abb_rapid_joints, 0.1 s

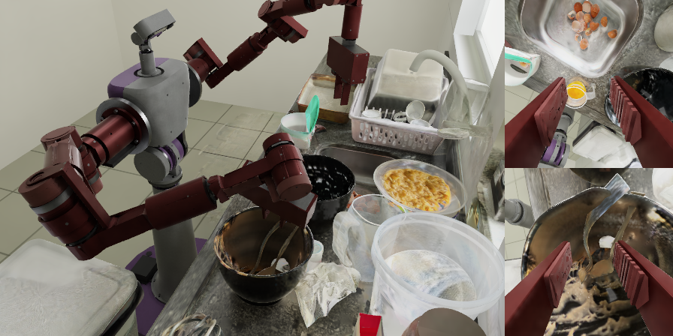R joints 14 45 9 -71 119 104 -43, 509 -331 356, -12 41 -91, 97 -17 -20, 36. L joints -42 97 29 -34 -140 109 -72, 570 121 471, -1 0 -100, 57 -82 0, 37. Camera 699 -1010 975, -28 78 -56, 94 34 0
T_ROB_R: MoveAbsJ [13.7,45.5,9.0,-70.6,118.6,104.2,-42.8], vmax, fine, tool0;
T_ROB_R: g_MoveTo 36.3;
T_ROB_L: MoveAbsJ [-41.9,96.6,28.7,-33.6,-139.8,108.9,-72.2], vmax, fine, tool0;
T_ROB_L: g_MoveTo 37.3;

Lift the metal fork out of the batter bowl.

T_ROB_R: MoveAbsJ [8.8,41.5,6.1,-79.3,118.6,96.3,-41.5], vmax, fine, tool0;
T_ROB_R: g_MoveTo 35.1;
T_ROB_L: MoveAbsJ [-41.9,96.6,29.0,-33.0,-139.6,109.2,-71.9], vmax, fine, tool0;
T_ROB_L: g_MoveTo 36.6;
